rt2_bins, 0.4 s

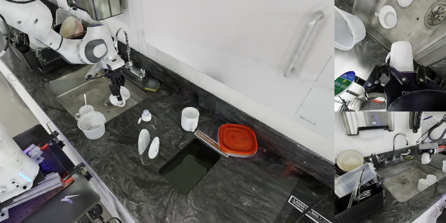R 534 -23 215, 3 -25 -97, 77 62 -14, 71. Camera 102 -749 924, 51 49 -71, 70 -72 1

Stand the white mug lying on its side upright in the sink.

0 142 170 110 93 101 95 164
